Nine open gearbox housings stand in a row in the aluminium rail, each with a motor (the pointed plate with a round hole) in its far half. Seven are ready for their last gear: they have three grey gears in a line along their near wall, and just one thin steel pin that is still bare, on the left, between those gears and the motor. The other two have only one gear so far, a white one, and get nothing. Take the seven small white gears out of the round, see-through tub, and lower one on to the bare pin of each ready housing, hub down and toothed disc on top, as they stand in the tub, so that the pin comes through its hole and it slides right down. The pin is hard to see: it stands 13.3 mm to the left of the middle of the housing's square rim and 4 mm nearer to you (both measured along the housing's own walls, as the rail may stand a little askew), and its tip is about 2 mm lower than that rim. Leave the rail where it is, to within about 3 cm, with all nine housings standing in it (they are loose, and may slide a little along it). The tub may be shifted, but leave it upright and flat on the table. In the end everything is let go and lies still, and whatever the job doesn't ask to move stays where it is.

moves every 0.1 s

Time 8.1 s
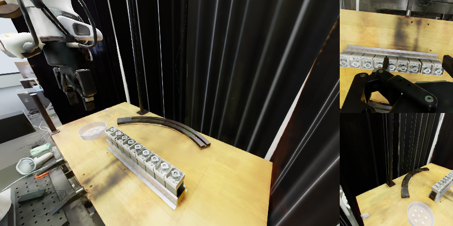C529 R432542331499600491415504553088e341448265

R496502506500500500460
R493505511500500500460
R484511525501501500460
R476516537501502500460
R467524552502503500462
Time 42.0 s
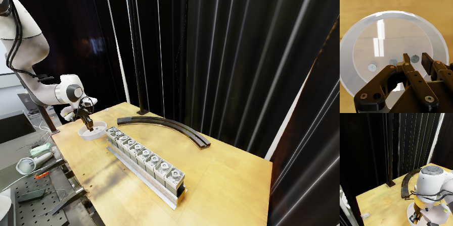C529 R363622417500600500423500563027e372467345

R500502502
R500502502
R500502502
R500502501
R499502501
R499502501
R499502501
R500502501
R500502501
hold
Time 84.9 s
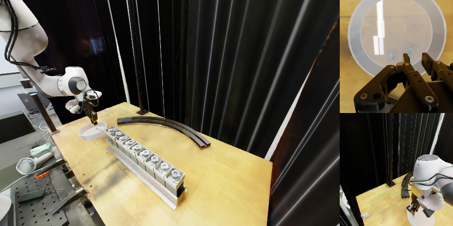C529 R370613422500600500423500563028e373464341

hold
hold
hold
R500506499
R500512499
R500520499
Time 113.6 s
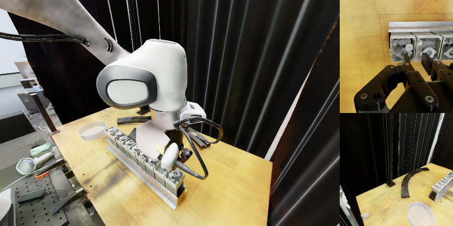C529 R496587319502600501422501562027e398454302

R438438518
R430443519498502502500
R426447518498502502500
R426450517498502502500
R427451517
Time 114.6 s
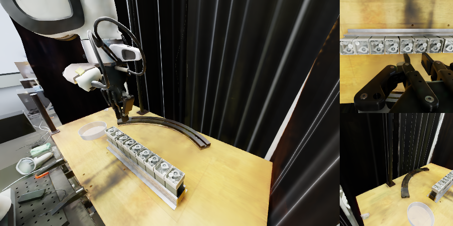C529 R456554339500600503421498561027e359443284

R467478499497503500500
R478486495497503500500
R486492493497502500500
R490495492497502500500
R492496492497502501500
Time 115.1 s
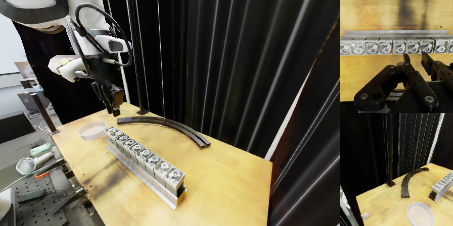C529 R450550340501600503421499562027e353443280

R493496493497502501500
R494495493497502500500
R495495494497502500500
R496496496
R498497498
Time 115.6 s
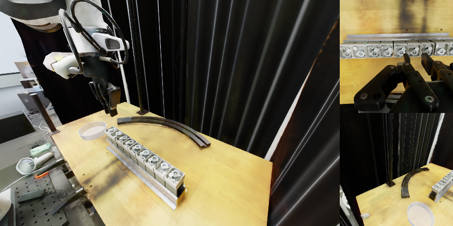C529 R449549338500600500422500563027e352443279

hold
hold
hold
hold
hold
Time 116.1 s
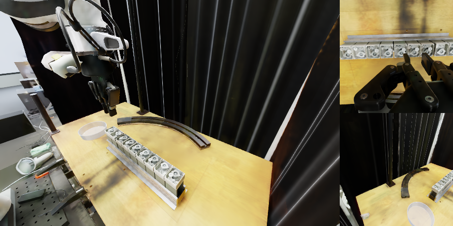C529 R449549338500600500423500563027e351444278

hold
hold
hold
hold
hold
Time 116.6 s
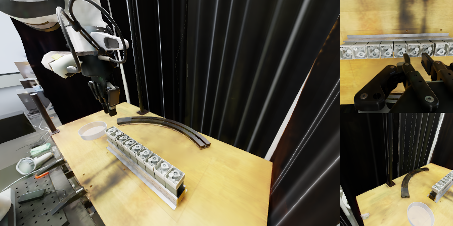C529 R449549338500600500423500563027e351444278

hold
hold
hold
hold
hold
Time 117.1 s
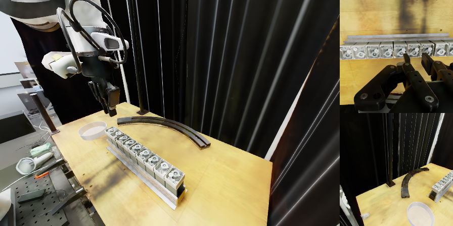C529 R448549338500600500423500563027e352444278

done
